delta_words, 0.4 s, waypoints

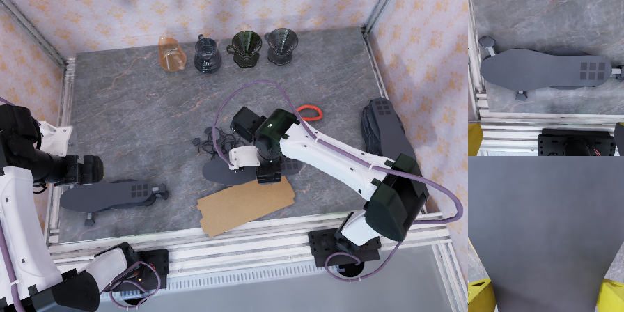R 76 756 235, 0 100 1, -10 -1 100, 65. L -384 633 177, -6 99 16, 99 4 10, 92. Camera 878, -2 94 33, 100 2 0

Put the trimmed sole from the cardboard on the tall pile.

R right 115 up 33 away 87 tipnear 2 cw 30 tipright 2 close 41 L open 1
